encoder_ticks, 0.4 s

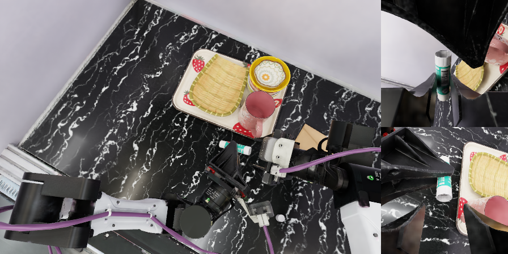R joints 16 99 85 -56 -59 -84, 326 -73 210, -7 87 -48, 94 22 27, 55. L joints -68 110 51 65 -57 70, 310 -29 205, 98 -19 7, -2 -43 -90, 19. Camera 148 1 766, 28 15 -95, 47 -88 0
2235,3178,3017,1415,1375,1095,55,1273,3295,2623,2792,1404,2844,19

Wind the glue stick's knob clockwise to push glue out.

2243,3163,3019,1429,1347,1113,55,1273,3295,2623,2791,1404,2844,0
